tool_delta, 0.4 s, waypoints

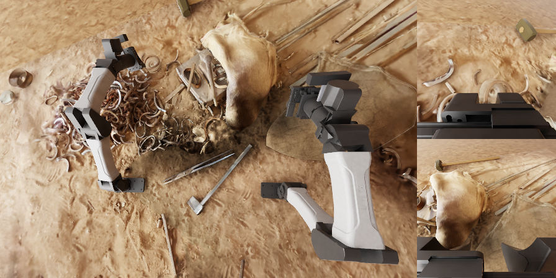R 261 584 205, 0 69 73, 100 -1 0, 74. L -435 757 515, 11 73 68, 98 -20 6, 7. Camera 794, -11 98 15, 99 11 0

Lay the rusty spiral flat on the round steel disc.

R500500500500500500500 L497497500500499499493
